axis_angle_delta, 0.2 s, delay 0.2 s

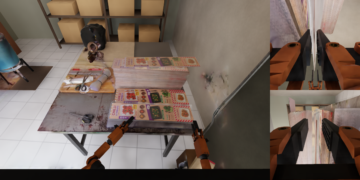R 452 -377 81, 100 -6 -1, -1 0 -100, 24. L 486 21 86, 77 -64 -1, 0 -2 100, 7. Base. Camera 57 2 834, 68 0 -74, 0 -100 0

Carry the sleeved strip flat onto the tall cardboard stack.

right position: 0.1 0.1 0.2; rotation: 0.97 -0.24 0.03 0.4; gripper: 0.0
left position: 0.1 0.1 0.3; rotation: -0.79 -0.54 -0.27 0.2; gripper: 0.0
base: 0.0 0.0 0.0
